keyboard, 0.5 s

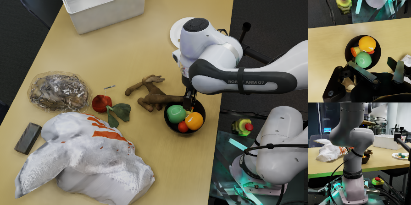R 132 888 461, 7 98 -17, -32 -14 -94, 83. Camera 1074, -1 89 46, 100 1 0

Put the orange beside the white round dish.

> d13 f29 s3 k4 e1 j3
